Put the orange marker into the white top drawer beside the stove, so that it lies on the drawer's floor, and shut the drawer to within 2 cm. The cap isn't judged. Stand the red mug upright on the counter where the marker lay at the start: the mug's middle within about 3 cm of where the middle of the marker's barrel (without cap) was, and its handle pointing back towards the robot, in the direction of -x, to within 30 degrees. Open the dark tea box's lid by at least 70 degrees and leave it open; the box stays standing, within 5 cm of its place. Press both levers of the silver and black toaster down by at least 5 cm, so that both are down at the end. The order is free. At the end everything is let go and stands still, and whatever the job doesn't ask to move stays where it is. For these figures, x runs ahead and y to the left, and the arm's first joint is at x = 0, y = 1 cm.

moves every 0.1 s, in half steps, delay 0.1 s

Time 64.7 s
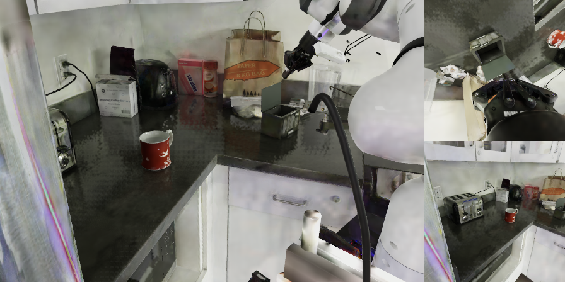C526 R563586558450583524420466451000e588518423

R514516480491506489500
R510508485494504490500
R502506487496504493500
R497508490
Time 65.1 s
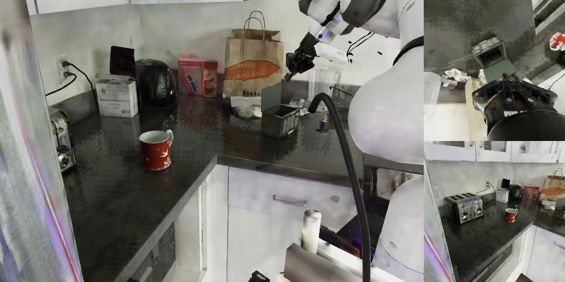C526 R565587556454586522418467454000e588516423

R496510493
R498510497
R500506500
hold
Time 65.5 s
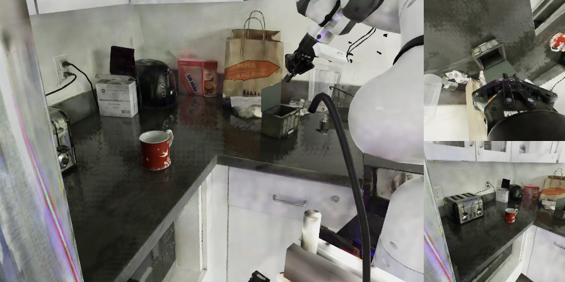C526 R565589555455587521417468455000e587514422

R500498504
R500498504
R500498504
R500498504
R500498504
R500498504
R500498504
R499498503
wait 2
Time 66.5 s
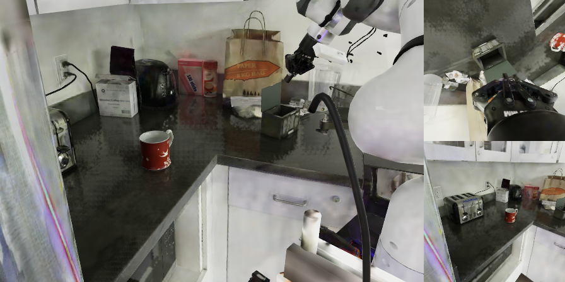C526 R565589555455587521416468455000e587514422

hold
R475498485499498498515
R448496468499498494515
R427492450497498490512
R437492449495500491500
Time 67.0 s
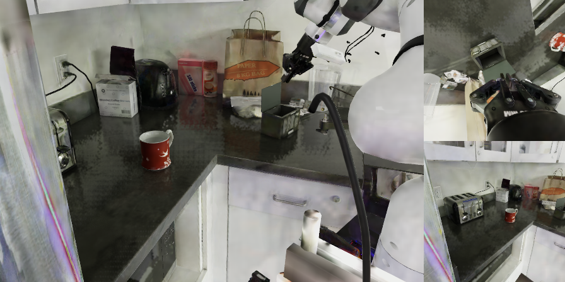C526 R562588555456587521417469454014e586512422

R438490439494500490515
R443492431495502487515
R439494424494502485513
R456496433495502487500
